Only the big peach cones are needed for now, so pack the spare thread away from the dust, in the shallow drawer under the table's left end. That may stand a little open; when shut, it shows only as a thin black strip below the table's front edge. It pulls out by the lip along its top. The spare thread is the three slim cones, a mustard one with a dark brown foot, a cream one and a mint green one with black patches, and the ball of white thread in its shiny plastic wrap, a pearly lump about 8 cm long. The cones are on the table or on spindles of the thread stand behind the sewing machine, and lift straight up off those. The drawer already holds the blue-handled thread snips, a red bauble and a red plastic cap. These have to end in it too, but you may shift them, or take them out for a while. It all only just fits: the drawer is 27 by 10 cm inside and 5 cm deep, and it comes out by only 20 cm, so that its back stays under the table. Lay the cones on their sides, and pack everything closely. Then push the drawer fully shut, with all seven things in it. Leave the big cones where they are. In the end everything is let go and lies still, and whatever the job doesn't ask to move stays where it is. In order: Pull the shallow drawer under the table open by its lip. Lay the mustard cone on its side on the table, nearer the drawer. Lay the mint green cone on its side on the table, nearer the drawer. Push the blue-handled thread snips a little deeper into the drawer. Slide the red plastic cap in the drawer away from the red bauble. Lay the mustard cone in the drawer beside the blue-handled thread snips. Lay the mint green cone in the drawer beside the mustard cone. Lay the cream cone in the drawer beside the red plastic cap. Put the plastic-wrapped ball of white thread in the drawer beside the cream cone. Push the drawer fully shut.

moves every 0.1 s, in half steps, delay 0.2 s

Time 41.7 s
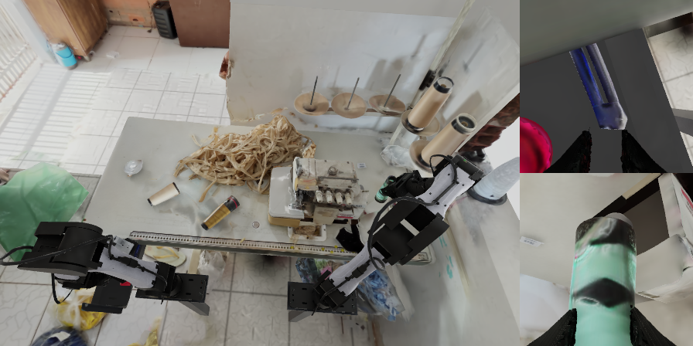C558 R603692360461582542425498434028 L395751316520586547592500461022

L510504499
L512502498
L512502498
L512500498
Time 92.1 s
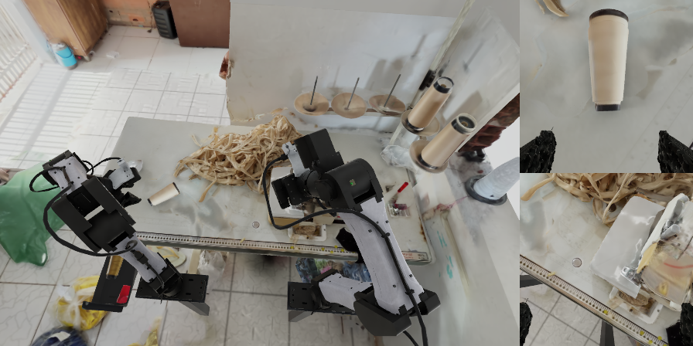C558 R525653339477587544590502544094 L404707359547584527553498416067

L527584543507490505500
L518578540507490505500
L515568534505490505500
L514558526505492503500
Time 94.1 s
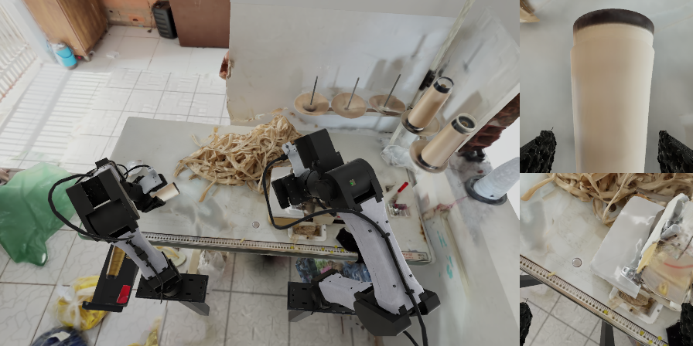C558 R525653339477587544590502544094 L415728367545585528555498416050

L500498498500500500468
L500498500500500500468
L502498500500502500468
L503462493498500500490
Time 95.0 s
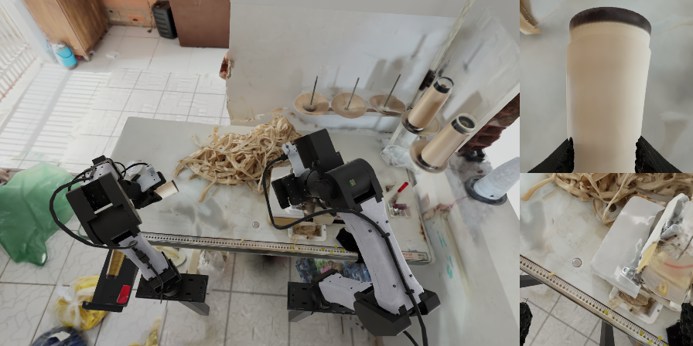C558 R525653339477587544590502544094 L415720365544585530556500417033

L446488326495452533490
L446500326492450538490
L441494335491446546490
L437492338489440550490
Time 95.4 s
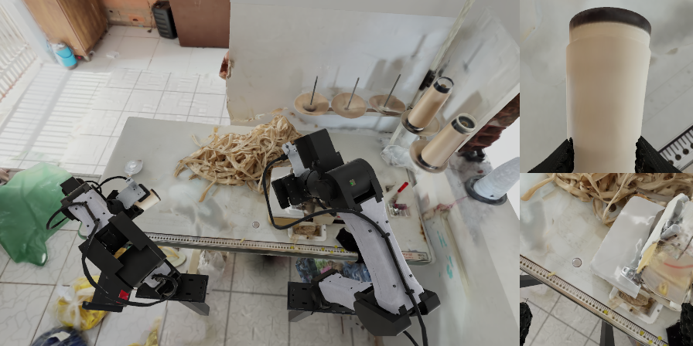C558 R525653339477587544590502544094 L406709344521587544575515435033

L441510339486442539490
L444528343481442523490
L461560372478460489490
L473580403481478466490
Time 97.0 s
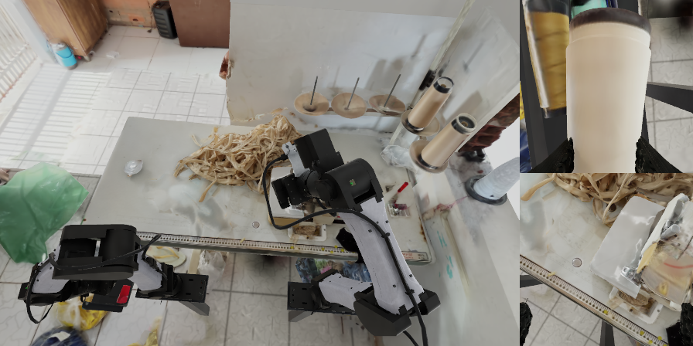C558 R525653339477587544590502544094 L391730298514593534598491484033

L501502496
hold
hold
hold
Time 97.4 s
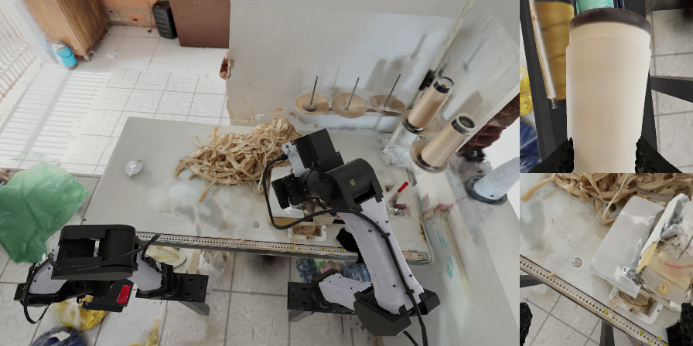C558 R525653339477587544590502544094 L390730296513594532598492483033

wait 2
L498524502500500502490
L492548501499500504490
L494566503
L501576504
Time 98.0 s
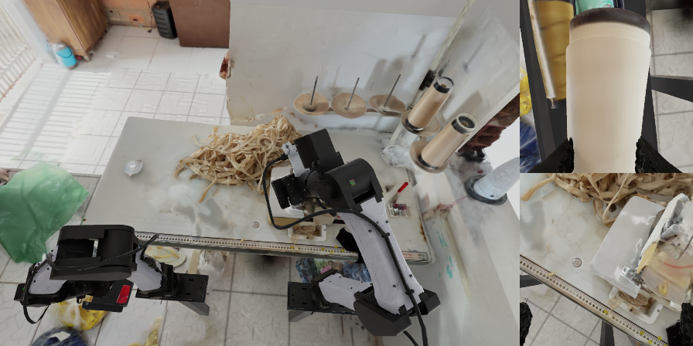C558 R525653339477587544590502544094 L389731296513594532598492483033

L505570507502500502490
L503562510505500503490
L503548522514502502490
L507538535524502500490
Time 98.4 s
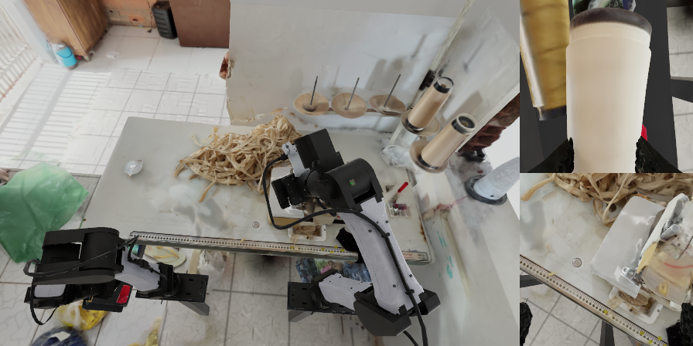C558 R525653339477587544590502544094 L389741297514594532598491483033

L508534541532502497490
L510530539536502497490
L508520529530500498490
L501506522521500503490
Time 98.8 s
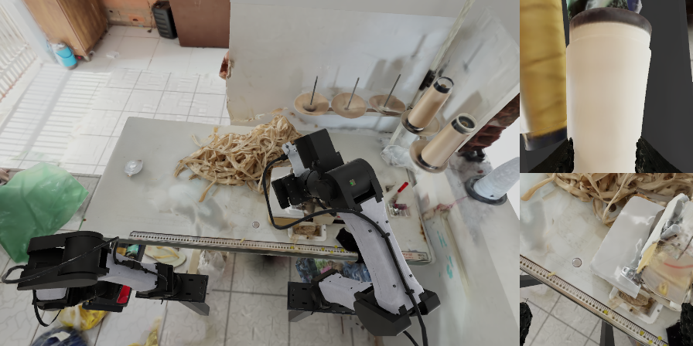C558 R525653339477587544590502544094 L391748300519589541597489480033

L496496517513500506490
L496496515511498504490
L498496514509498503490
L498496512509498503490
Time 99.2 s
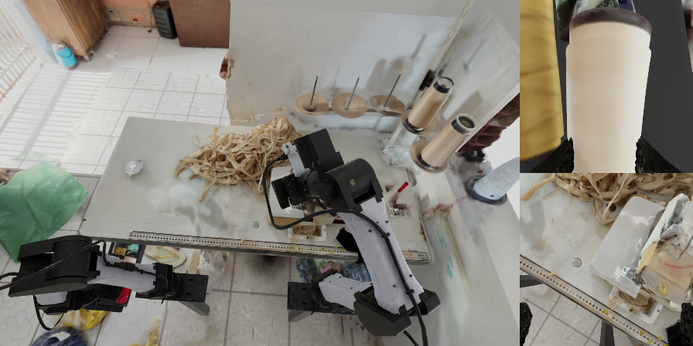C558 R525653339477587544590502544094 L391749301519587545597489479033

L500498510506498501490
L501498508
L503500506
L505500503
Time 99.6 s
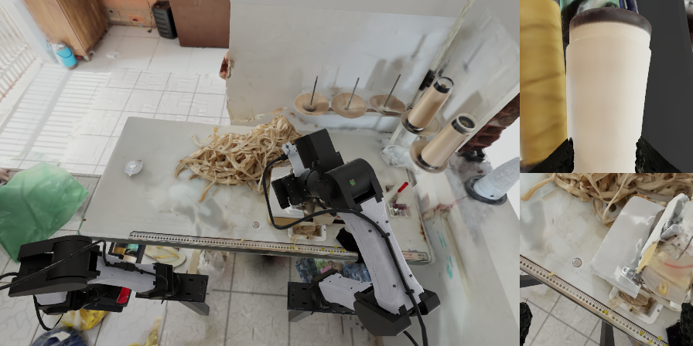C558 R525653339477587544590502544094 L390749302517586548598492480033

L506502501
L506502501
L508502501
L508502501
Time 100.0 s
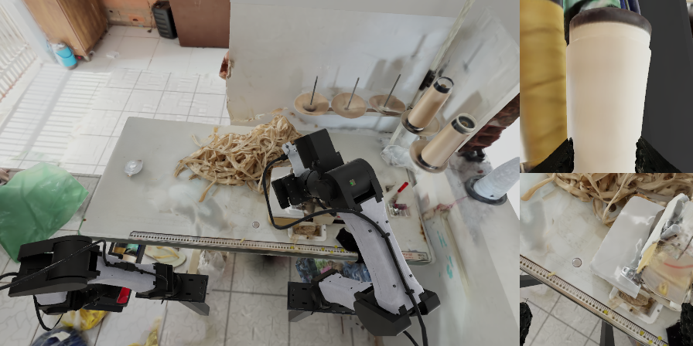C558 R525653339477587544590502544094 L390749303517586549598492480033

L506500501
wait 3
L502500498500500500514
L502500498500500500507
L502500500500500500506
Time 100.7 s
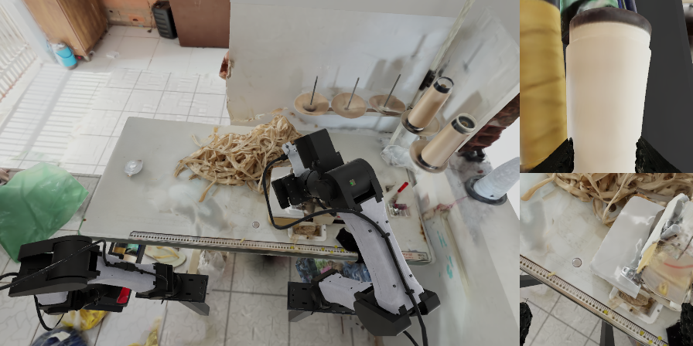C558 R525653339477587544590502544094 L390749303517585549598492480033

hold
hold
hold
hold
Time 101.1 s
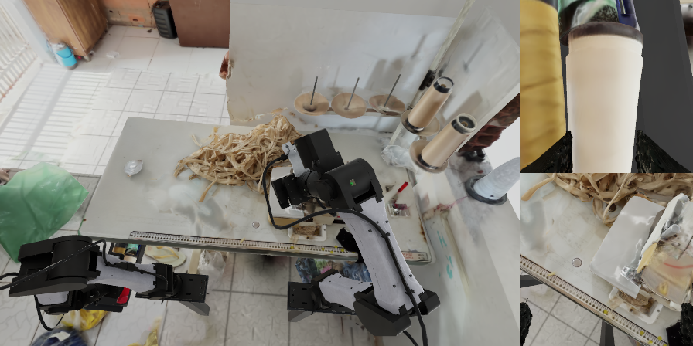C558 R525653339477587544590502544094 L391749303518585549598491480040

L503476493500500498500
L506452489501502496500
L503428481499500494500
L498412476
L490396471486492500536
L493386469472486504536
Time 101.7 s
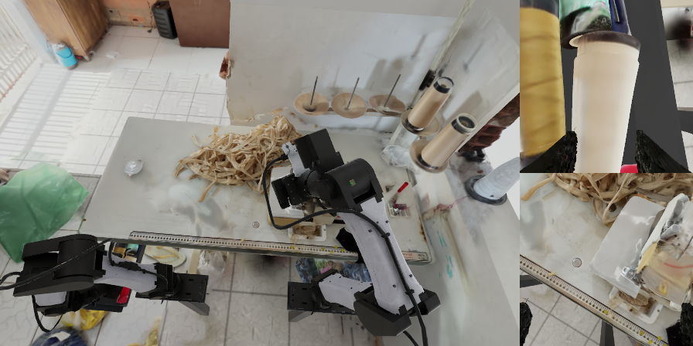C558 R525653339477587544590502544094 L390742301517585549598491481040

L494392475461480510520
L491404479457478512500
L498442486466482505500
L502470484477486497500
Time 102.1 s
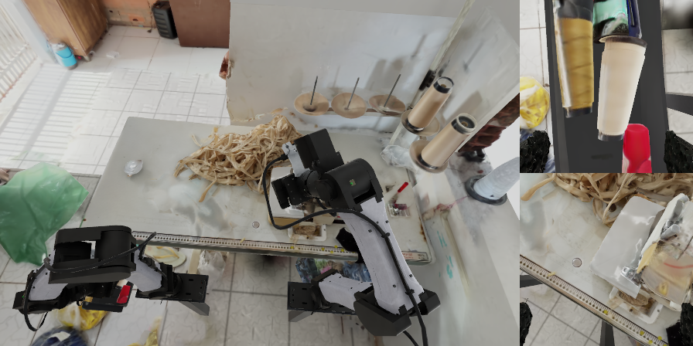C558 R525653339477587544590502544094 L387728298506591541599499487075

L499488482485490494500
L498490484489494496500
L494488487492496499500
L492488489492498499500
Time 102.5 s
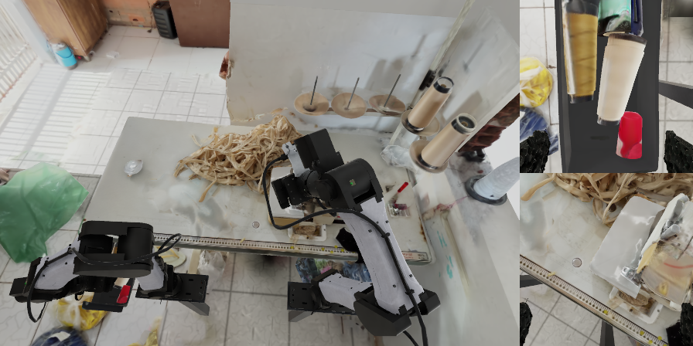C558 R525653339477587544590502544094 L388724298503594533600499493075

L493490491494498501500
L495494495
hold
hold
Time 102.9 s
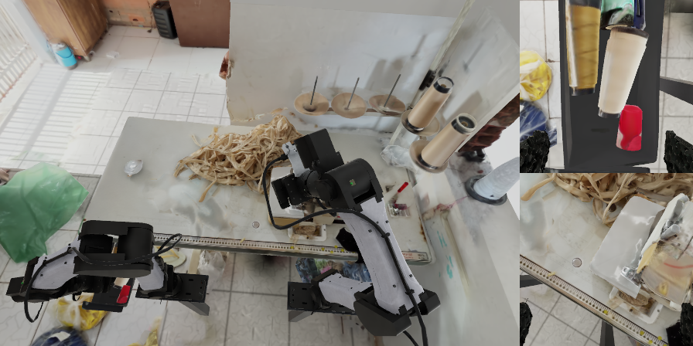C558 R525653339477587544590502544094 L387723296503595530600498495075

hold
L496498501
L496498501
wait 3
L499470518498506510500
L501440534495512519500
L497416573491526522500
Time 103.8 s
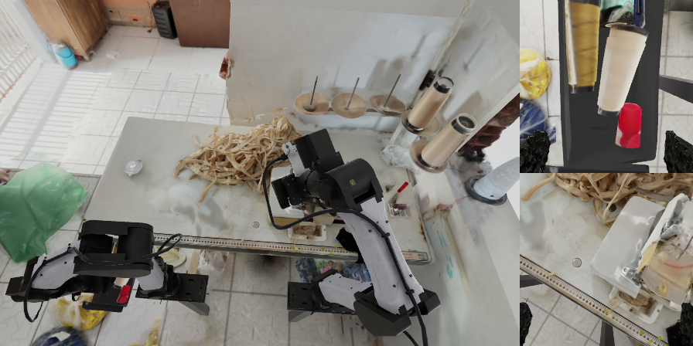C558 R525653339477587544590502544094 L387722296503595530600498494075

L497410600491536518500
L499444628487544494500
L500478637484546476500
L499506642477542467500
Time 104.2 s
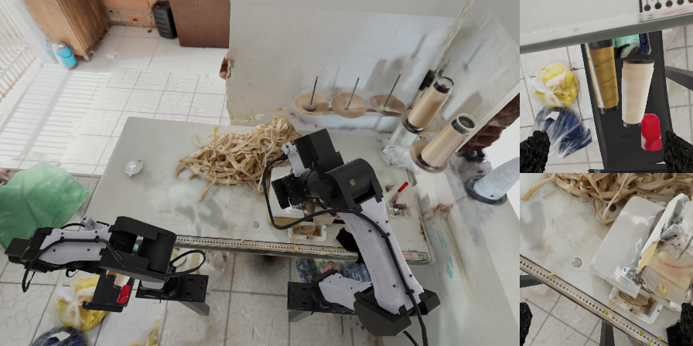C558 R525653339477587544590502544094 L385707314496596527594512469075

L497518640475536469500
L497514640477528479500
L495510638478524485500
L493512639479518493500
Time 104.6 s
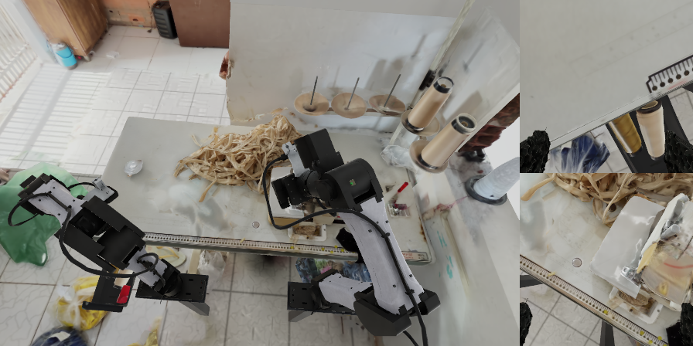C558 R525653339477587544590502544094 L384706338514598517584498446075

L492516637481514495500
L494520632484508500500
L493520626488506502500
L495522612491502505500
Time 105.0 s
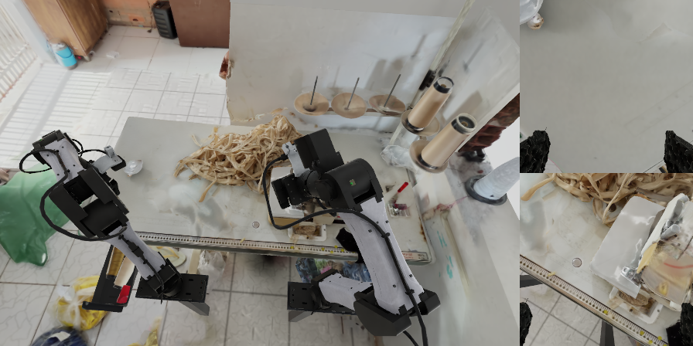C558 R525653339477587544590502544094 L381705365516598510575494434075

L491524604493500507500
L492528580493498505500
L491532564494498503500
L494534527492496499500
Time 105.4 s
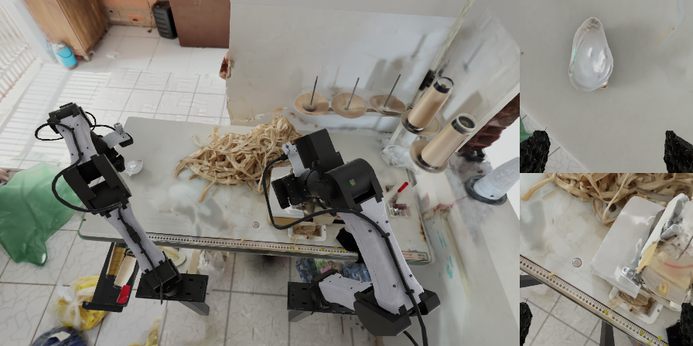C558 R525653339477587544590502544094 L380704388511599511572500431075

L495534505490496498500
L497532492490496498500
L495530495491498497500
L493534497491498497500
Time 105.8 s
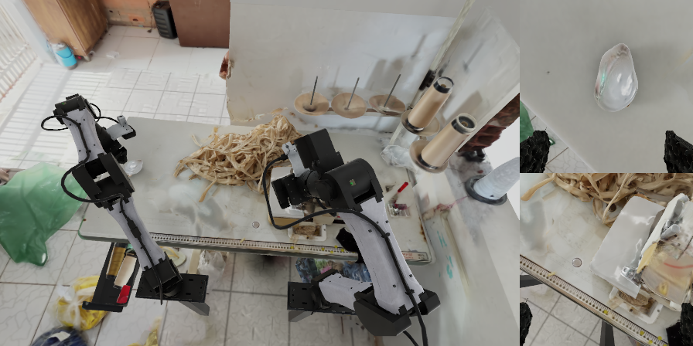C558 R525653339477587544590502544094 L380704394509599511572501431075

L493534497492498499500
L494530499494498499500
L494518499
L496510501
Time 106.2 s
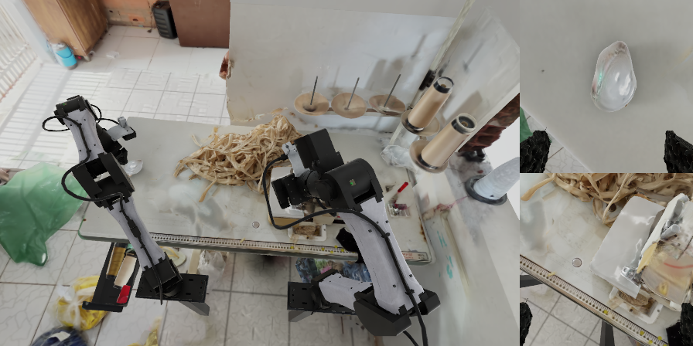C558 R525653339477587544590502544094 L380706394510599509573499431075

L498506500
L498504502
L498504502
L498504502
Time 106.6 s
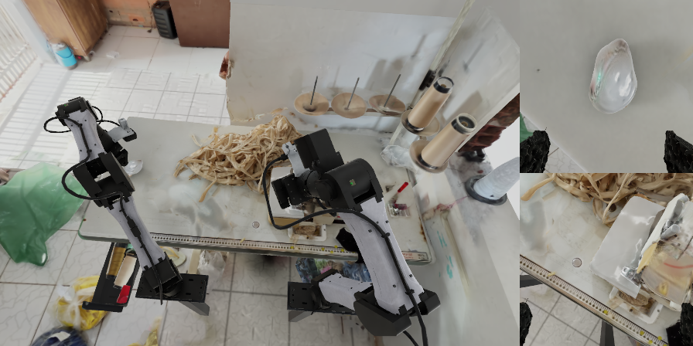C558 R525653339477587544590502544094 L379708393510599508573498431075

hold
L500504502
hold
hold
L497500505
L497498505
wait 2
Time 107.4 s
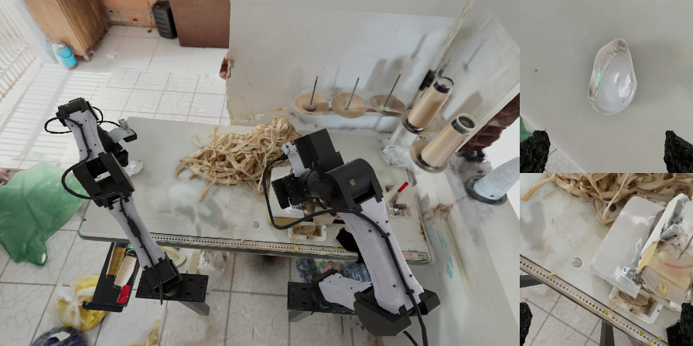C558 R525653339477587544590502544094 L380708393510599507573498431075

L503520510502514502500
L508544515505526503500
L512566514504528501500
L514568514505526503500
L511550521509518505500
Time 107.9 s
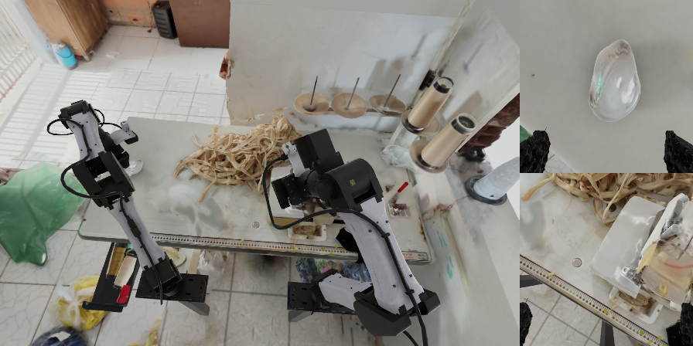C558 R525653339477587544590502544094 L380714393511599506570496429075

L507540521511512506500
L505528518509510505500
L504522514507508505500
L502504512507508505500
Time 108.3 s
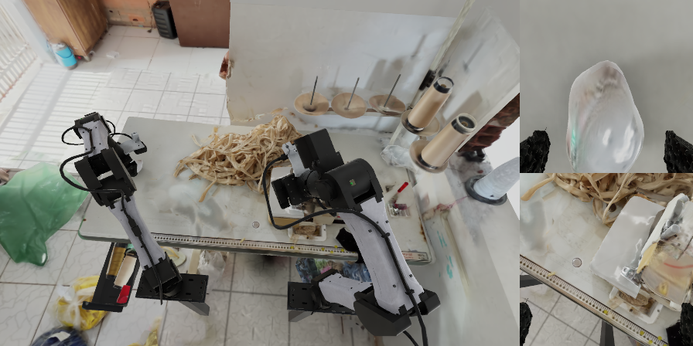C558 R525653339477587544590502544094 L383726394513599503566494425075

L503498508505508503500
L503492504504506501500
L503490504504506501500
L504490501502506502500
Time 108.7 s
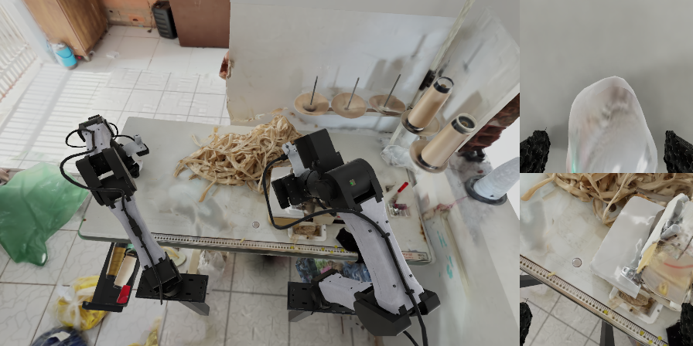C558 R525653339477587544590502544094 L383729395511599505565497424075

L504490499502506502500
L504488499502506502500
L504488499
L504488499
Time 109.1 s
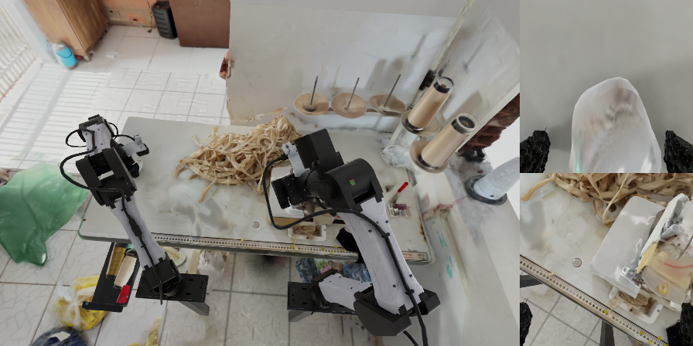C558 R525653339477587544590502544094 L382729395511599506564497423075

L504488499
L504488501
L504488501
L502490500
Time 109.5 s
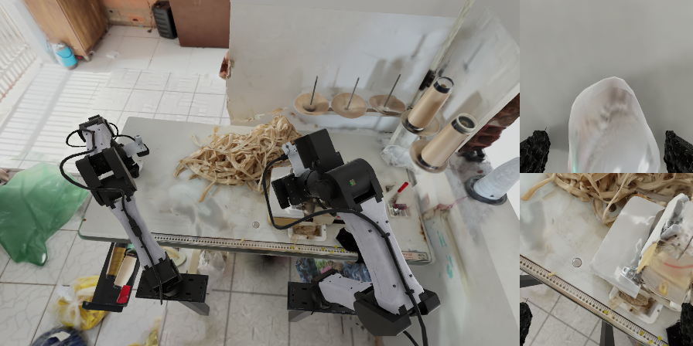C558 R525653339477587544590502544094 L383729395511599506563498422075

L500490500
L498490500
L496492501
L498494500
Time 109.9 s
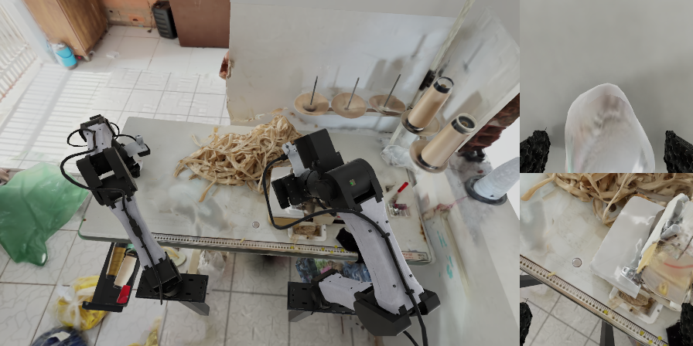C558 R525653339477587544590502544094 L383729395511599506562498422075

L498496500
L498496500
L498496500
hold
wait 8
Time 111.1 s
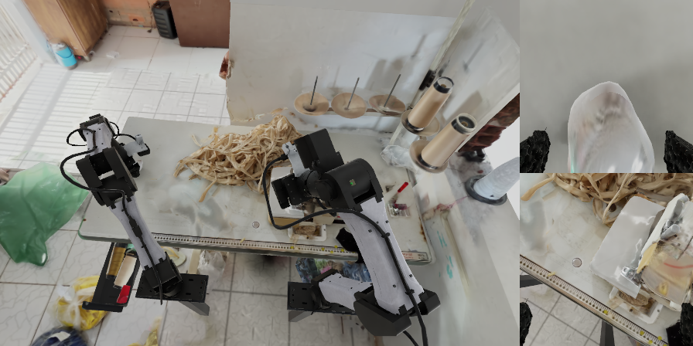C558 R525653339477587544590502544094 L383728395510599506562498422075

hold
hold
L500500500500500498460
L500500500500500498460
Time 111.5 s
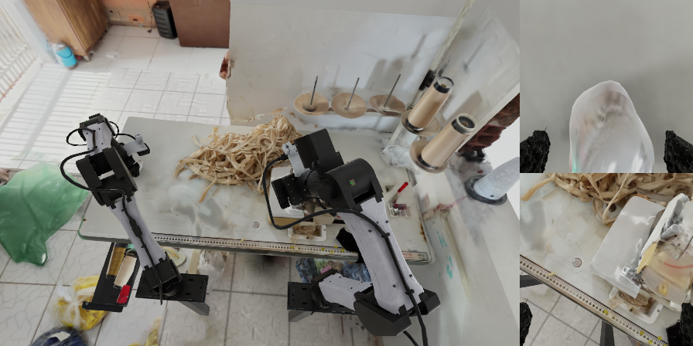C558 R525653339477587544590502544094 L383728395510599506562498422075

L500502500500500498460
L502506498500500498460
L502508498498500498461
L501508496498500500461
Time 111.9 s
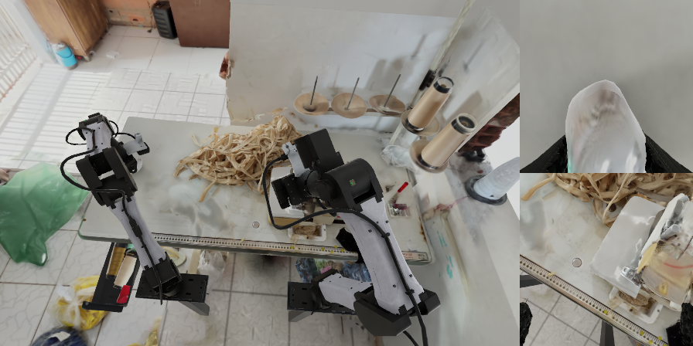C558 R525653339477587544590502544094 L383727396511599507562499422040

L501476480
L503446463496500499490
L500420435498498500490
L495404412500496500490
L492426382500494500490
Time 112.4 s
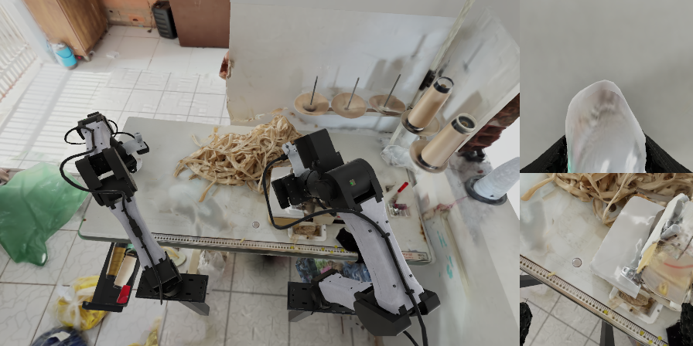C558 R525653339477587544590502544094 L384724394511599507563498422040

L492456364500492500490
L495490349500488500490
L492504352505486503490
L485504361512482512490
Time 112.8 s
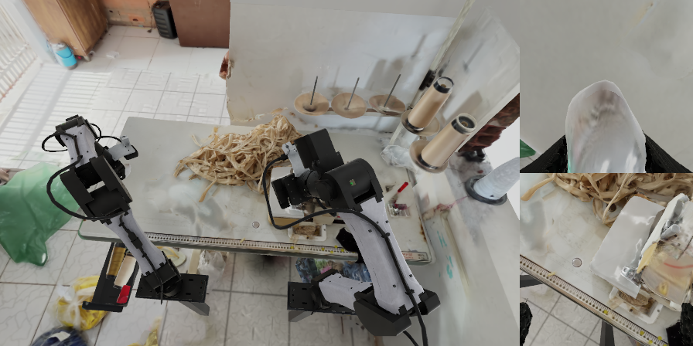C558 R525653339477587544590502544094 L383710375511599507568498426040

L478500366517480518490
L476498368520474525490
L474500366521472529490
L474502364518466536490
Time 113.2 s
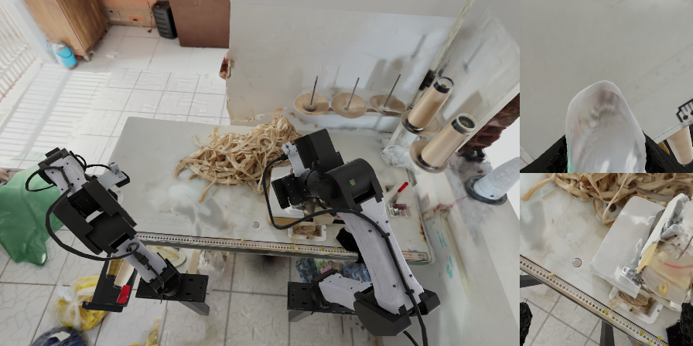C558 R525653339477587544590502544094 L384708344507599511579501439040

L471502363516462542490
L469504363513458547490
L467506359509454549490
L465534364503454536490
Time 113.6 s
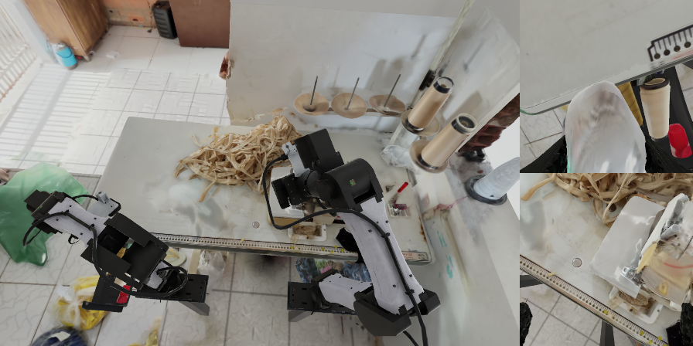C558 R525653339477587544590502544094 L384707321491598519590516459040

L466560368501456522490
L470596395499468496490
L473616417501476480490
L476610447502488475490
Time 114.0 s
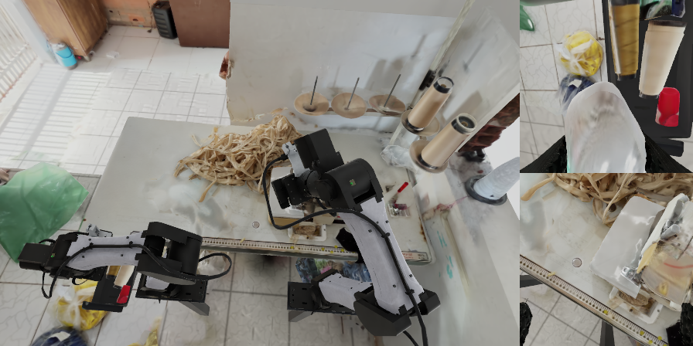C558 R525653339477587544590502544094 L384712297473595515595528489040

L484602460502492475490
L484560476501498492490
L484534486
L485518494499504506490
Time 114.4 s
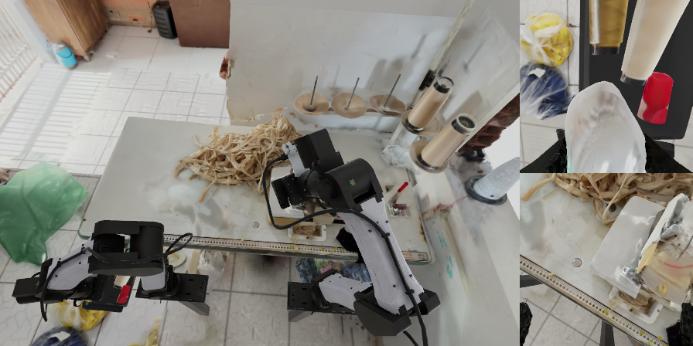C558 R525653339477587544590502544094 L383727288489598514599511500040

L489516496
L491516497
L493516497
L498516498
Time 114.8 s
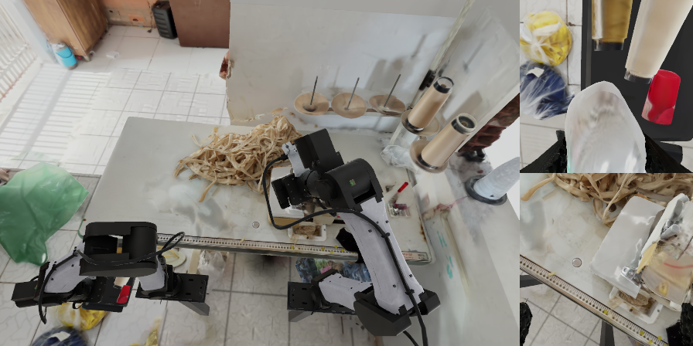C558 R525653339477587544590502544094 L382729287488598514599512500040

L502514500
L502508500
hold
hold
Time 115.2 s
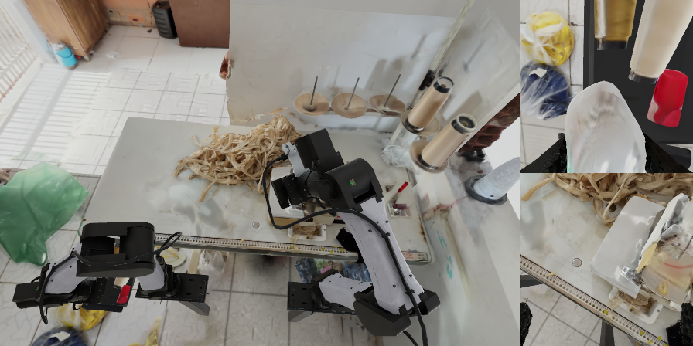C558 R525653339477587544590502544094 L381730287488598514599513499040

hold
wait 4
L498522502498498500490
L493544505498498502490
L491558505
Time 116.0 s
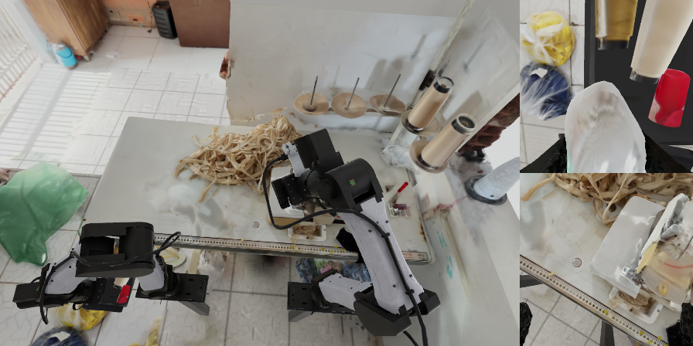C558 R525653339477587544590502544094 L381731287487598514599513499040

L484556502497498507490
L476546502497498509490
L472542500497498509490
L471538498497498509490
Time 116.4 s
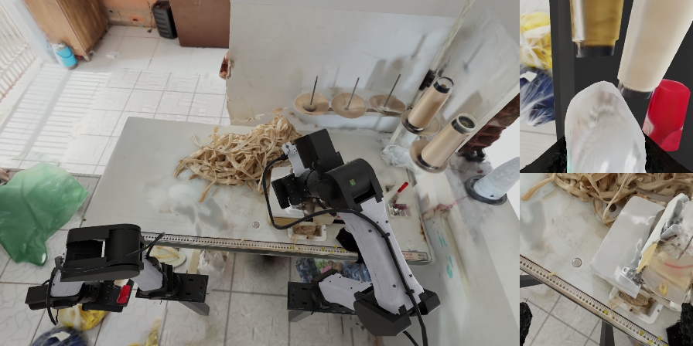C558 R525653339477587544590502544094 L383741287490598515599510499040

L474536500497498509490
L480532499497498507490
L486532500
L490522501
